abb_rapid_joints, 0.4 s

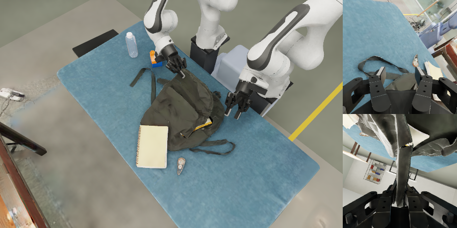R joints 11 0 -13 -152 87 109 -37, 406 -52 202, 13 94 -32, -94 1 -34, 10. L joints -4 -30 8 -170 127 160 136, 396 266 208, 74 28 -61, 64 -55 53, 52. Camera 907 426 1093, -30 -35 -89, -75 66 0
T_ROB_R: MoveAbsJ [10.8,0.1,-12.6,-152.4,86.6,109.4,-37.2], vmax, fine, tool0;
T_ROB_R: g_MoveTo 10.0;
T_ROB_L: MoveAbsJ [-3.8,-29.9,7.8,-170.3,127.2,159.5,135.7], vmax, fine, tool0;
T_ROB_L: g_MoveTo 51.7;

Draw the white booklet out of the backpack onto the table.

T_ROB_R: MoveAbsJ [10.7,6.4,-12.6,-142.0,82.1,105.9,-17.9], vmax, fine, tool0;
T_ROB_R: g_MoveTo 0.0;
T_ROB_L: MoveAbsJ [-11.8,-26.0,4.2,-171.4,133.1,160.1,131.5], vmax, fine, tool0;
T_ROB_L: g_MoveTo 52.2;
